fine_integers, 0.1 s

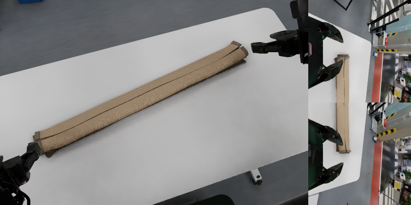R 605 -440 121, 70 11 -70, 16 -99 0, 73. L 466 386 117, 69 12 -71, 17 -99 0, 73. Camera 150 83 858, 42 -13 -90, -30 -95 0
60451,-43986,12117,-28356,-2272,-11852,7294,46569,38581,11744,-28387,-2375,-11698,7324

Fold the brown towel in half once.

done
